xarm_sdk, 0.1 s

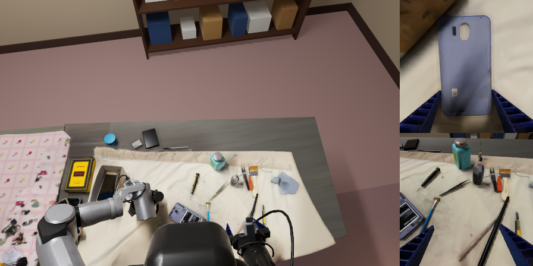R 246 -211 107, 82 14 -56, 14 -99 -4, 103. L 378 187 13, 28 19 -94, 59 -81 1, 79. Camera 43 -43 1219, 48 -3 -87, -7 -100 -1
right.set_servo_cartesian([245.9, -211.1, 107.0, -176.0, -55.8, 4.7])
right.set_gripper_position(850)
left.set_servo_cartesian([378.0, 186.9, 13.0, 179.5, -19.8, 36.1])
left.set_gripper_position(648)

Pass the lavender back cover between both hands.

right.set_servo_cartesian([264.6, -181.2, 111.4, -163.2, -51.1, -3.1])
right.set_gripper_position(760)
left.set_servo_cartesian([375.7, 184.8, 36.2, 179.3, -19.7, 35.5])
left.set_gripper_position(541)
